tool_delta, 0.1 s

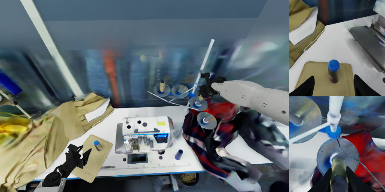R 371 659 602, 2 84 54, 98 -12 15, 21. L -330 808 303, 32 41 85, 94 0 -35, 55. Base. Camera 1001, 0 75 66, 100 0 0

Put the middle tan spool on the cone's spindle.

R491499518500499500488 L500500500500500500501 B500500500
